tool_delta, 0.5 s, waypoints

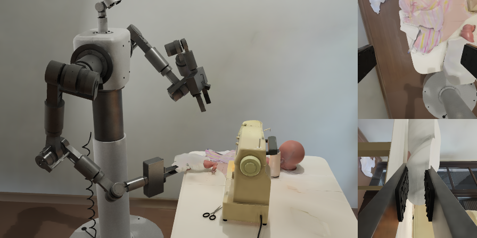R -12 880 1727, 78 1 63, 1 -100 0, 13. L 131 627 1918, 33 94 -2, -30 8 -95, 94. Camera 900, 0 34 94, 100 0 0

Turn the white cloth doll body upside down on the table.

R500504500500500500487 L504486484502502501501
